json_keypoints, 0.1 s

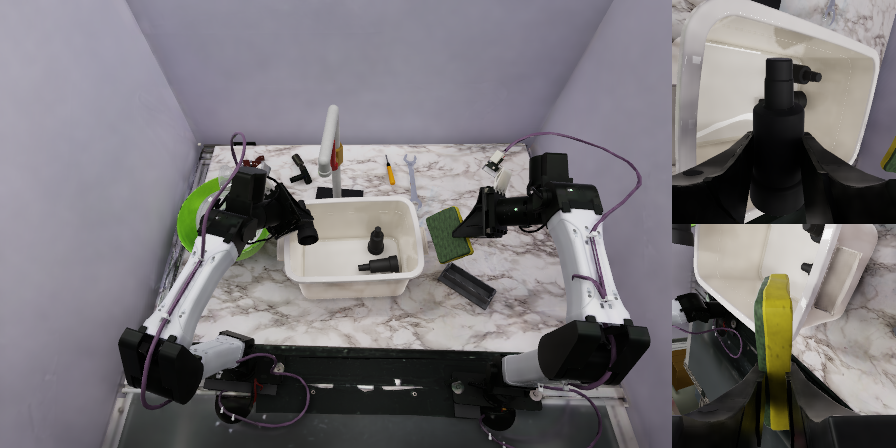R 273 -177 280, 25 78 -57, 38 -62 -69, 13. L 299 178 240, 65 -39 -65, 23 -72 65, 37. Camera -162 30 974, 53 8 -85, 10 -99 -3
{"right": {"points": [243.7, -271.4, 348.0, 267.2, -167.1, 291.0, 279.8, -187.6, 268.3]}, "left": {"points": [221.7, 224.6, 318.5, 305.9, 157.5, 258.5, 293.0, 198.4, 221.4]}}

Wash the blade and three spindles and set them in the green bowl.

{"right": {"points": [244.0, -271.4, 348.2, 269.9, -171.2, 286.8, 277.5, -183.5, 273.0]}, "left": {"points": [237.2, 262.6, 336.4, 310.8, 207.2, 258.9, 308.3, 223.4, 247.5]}}
